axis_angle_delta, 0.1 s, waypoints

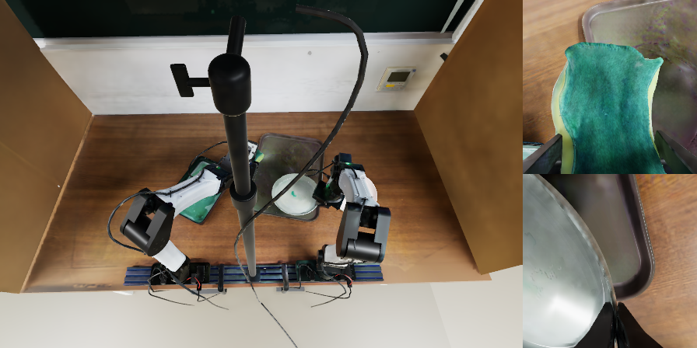R 229 -244 89, 3 24 -97, -49 -84 -22, 3. L 365 10 159, 65 -30 -69, -41 -91 0, 57. Camera -169 -26 1000, 50 -1 -87, -2 -100 0

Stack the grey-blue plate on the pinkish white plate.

right position: 6.8 2.5 1.3; rotation: 0.15 -0.25 0.96 11.3; gripper: 0.0
left position: 0.6 -2.7 -0.1; rotation: 0.19 0.06 -0.98 0.8; gripper: 5.4
